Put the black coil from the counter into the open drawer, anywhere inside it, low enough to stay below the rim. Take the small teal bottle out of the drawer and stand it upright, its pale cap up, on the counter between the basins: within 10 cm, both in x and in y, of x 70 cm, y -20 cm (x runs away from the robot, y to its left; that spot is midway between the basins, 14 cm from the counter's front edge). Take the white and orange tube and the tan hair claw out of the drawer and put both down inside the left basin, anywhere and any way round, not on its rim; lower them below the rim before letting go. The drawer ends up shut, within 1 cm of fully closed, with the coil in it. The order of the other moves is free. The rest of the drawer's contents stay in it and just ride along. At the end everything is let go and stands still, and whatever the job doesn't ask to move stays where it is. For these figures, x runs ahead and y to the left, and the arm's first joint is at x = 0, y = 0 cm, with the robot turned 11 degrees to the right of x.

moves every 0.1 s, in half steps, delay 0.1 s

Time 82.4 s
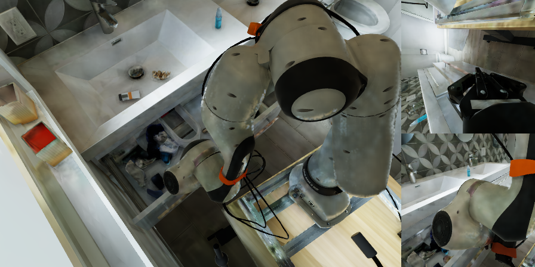C564 R532728337563564543457575450000e540576323

R424500591499502510500
R423502592499502513500
R421504594497502517500
R423504592496500518500
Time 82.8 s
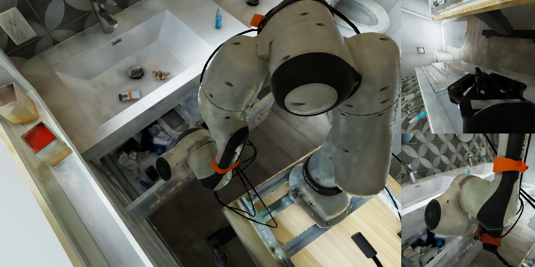C564 R525728345561567543454574450000e540577325

R425504587496500518500
R425502587494500520500
R425502587496500521500
R427500585496498521500
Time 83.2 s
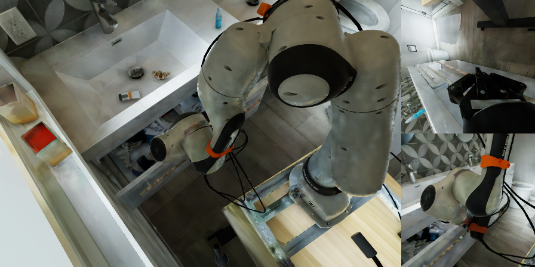C564 R514729358553574542445567450000e541577329

R427500588497498520500
R425498589497498520500
R428500586497498520500
R427504588496498521500
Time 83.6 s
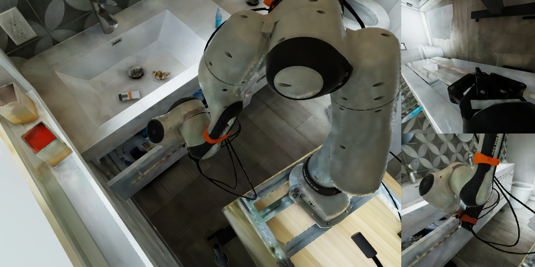C564 R505728368545580541438560450000e542577333

R425506589496496521500
R428506586496496518500
R442508569499496513500
R449508562499496507500
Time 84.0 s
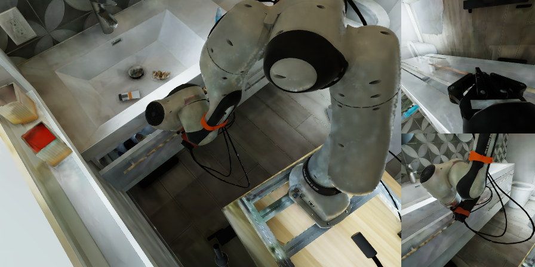C564 R496728378536585539432552449000e543577336

R456512552499498504500
R462514544
R466516540
R468516538
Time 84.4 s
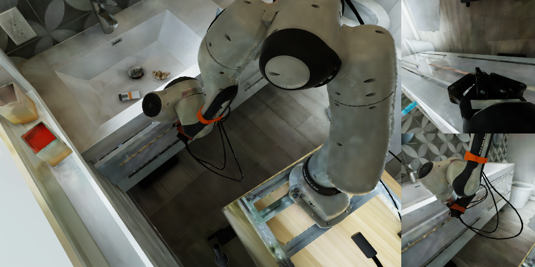C564 R492727384533586540430551449000e543579338

R470516533
R473516530
R475516528
R477514526
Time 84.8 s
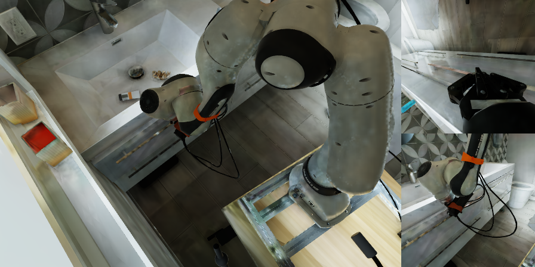C564 R489727387532586540430550449000e542580339

R480514526
R482514524
R482514524
R485514521
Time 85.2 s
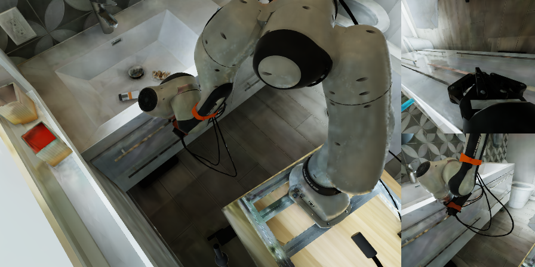C564 R487727389532586541430550449000e541581340

R487514518
R489514514
R492514511
R493512510
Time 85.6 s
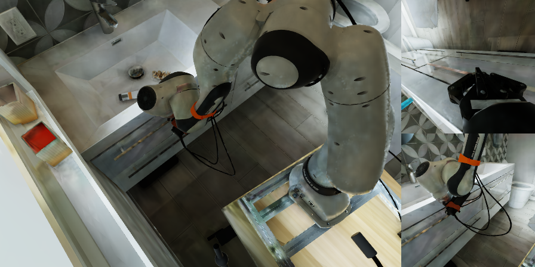C564 R486728390532586540430550448000e540582340

R494508509
R494504509
R496498507
R494496506
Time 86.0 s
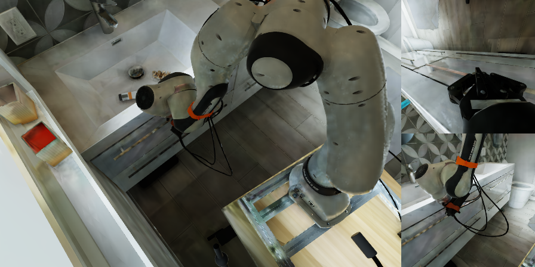C564 R486730390533586539431550448000e539583341

R494494506
R494494506
R494494506
R494494506
R494494506
R494494506
R494494506
R511458477500498503540
R528424449500498503540
R545390421500498503540
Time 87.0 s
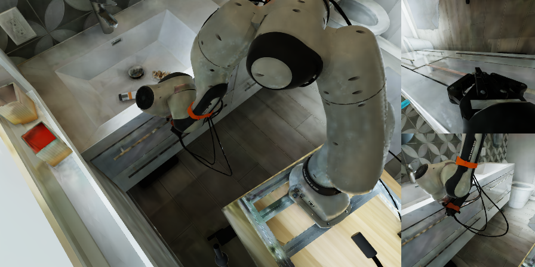C564 R486729390533586539431550448007e540582340

R563364397501500501540
R568388409500500500540
R565424432501500499540
R558460456500500497540
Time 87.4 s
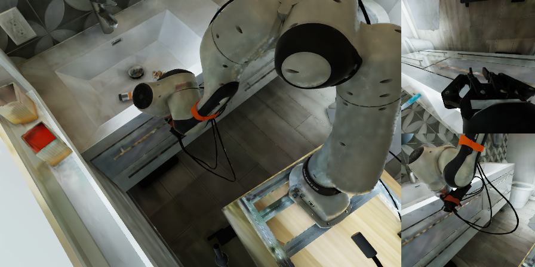C564 R487715381531587539430549448041e547574335

R551486469499500496540
R542494474499502496534
R538496476500502497525
R532492479500500497517
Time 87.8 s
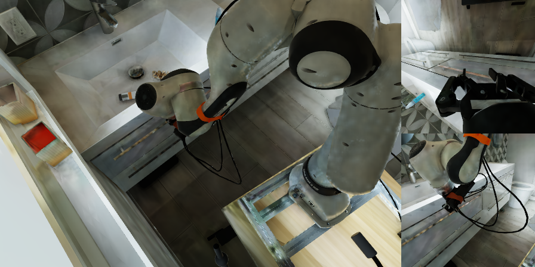C564 R490712379532586539431549448075e551570332

R523490483500500500508
R513492487
R504496493
hold
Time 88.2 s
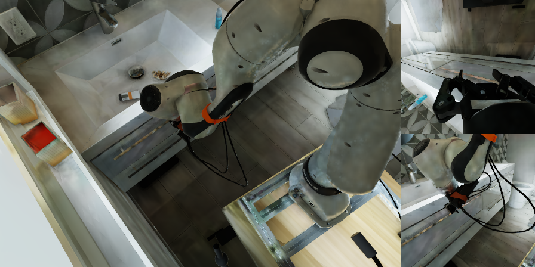C564 R494711377532586539431550447088e553569331

R496504499
R494506500
R493506501
R493506501
R493506501
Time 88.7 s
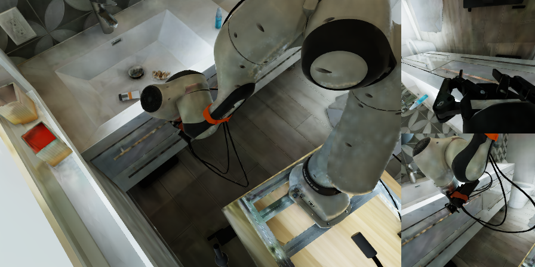C564 R494711377532586539431550447088e554568330

R494506503
R494506503
R496506501
R496506501
R496504501
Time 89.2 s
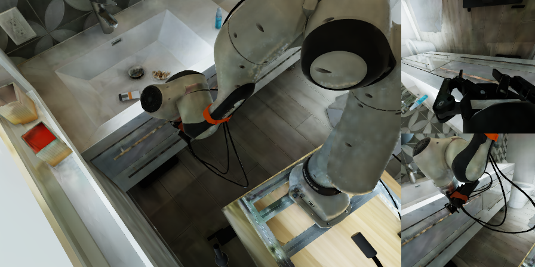C564 R494711376532586539431549448088e554568331

R496502504
R496500504
R496500504
R499500504
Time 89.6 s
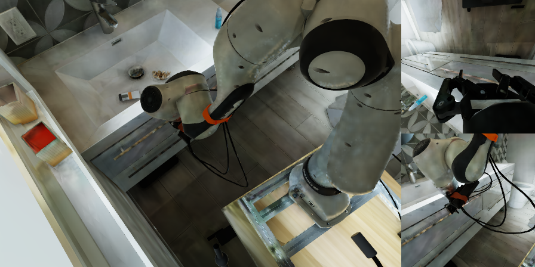C564 R494711376532586539431549448088e553568331

hold
hold
hold
hold
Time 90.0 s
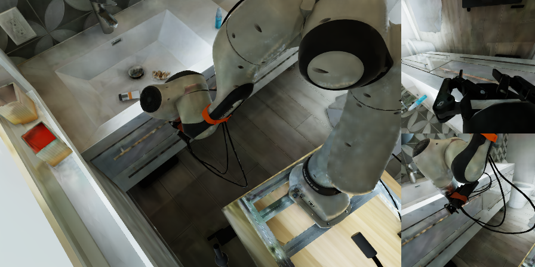C564 R494712376532586539431549448088e553569331

hold
hold
hold
hold
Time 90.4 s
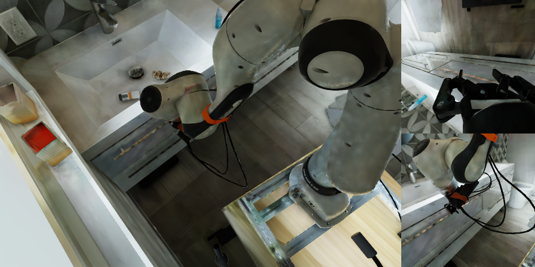C564 R494712376532586539431549448088e553569331

hold
hold
hold
hold
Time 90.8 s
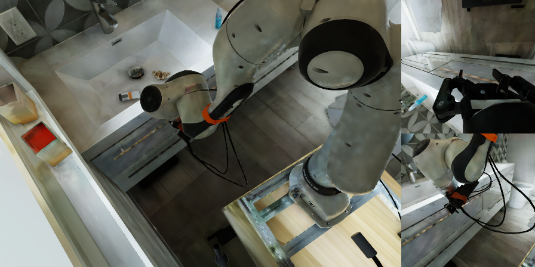C564 R494712377532586539430549448088e553569331

done
